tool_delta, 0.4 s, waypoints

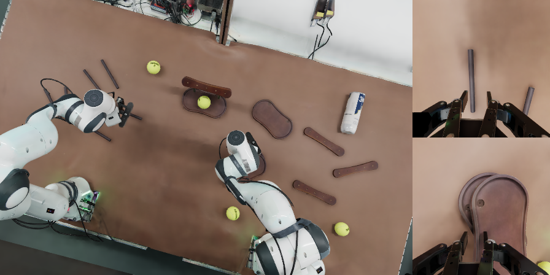R 178 1396 -38, 15 95 -28, 46 -31 -83, 30. L -434 1353 199, -4 100 -1, -40 -3 -92, 37. Camera 1436, 1 100 6, 100 -1 0

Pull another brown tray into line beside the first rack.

R499502496500500500501 L506484497503504497499
